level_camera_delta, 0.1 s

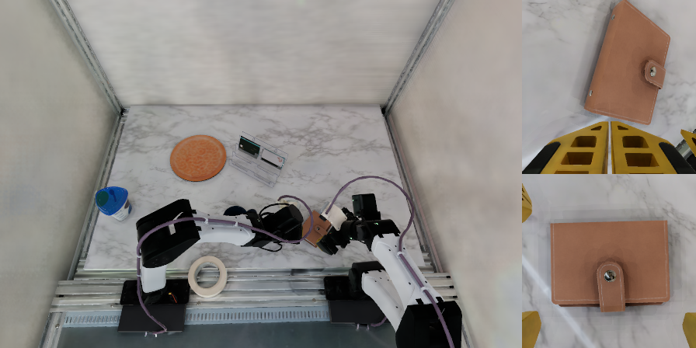R 239 911 337, -40 86 32, 62 0 78, 92. L 140 916 334, 57 77 29, 82 -50 -29, 0. Camera 970, 2 86 51, 100 -2 0

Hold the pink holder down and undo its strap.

R496495503502499502501 L501499500500500500500
